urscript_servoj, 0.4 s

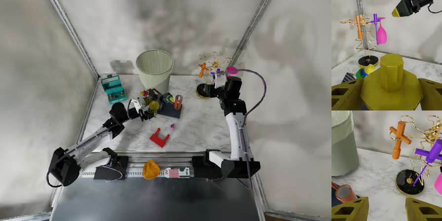R joints -1 64 75 -38 -12 -11, 351 -284 355, 87 16 -46, 22 -97 6, 37. L joints -32 58 34 25 32 0, 237 37 312, 41 -91 2, -91 -41 -1, 53. Camera -172 -11 952, 51 -2 -86, 0 -100 2
servoj([-0.0193, 1.1184, 1.3015, -0.6654, -0.2049, -0.1857]) # right
rq_move(155) # right
servoj([-0.5623, 1.0096, 0.5955, 0.4377, 0.5606, 0.0044]) # left
rq_move(108) # left

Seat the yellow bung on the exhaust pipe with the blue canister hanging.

servoj([0.1697, 1.1052, 1.4925, -1.1196, -0.3834, -0.3951]) # right
servoj([-0.6935, 1.2270, 0.6913, 0.5827, 0.5335, -0.0050]) # left
rq_move(220) # left
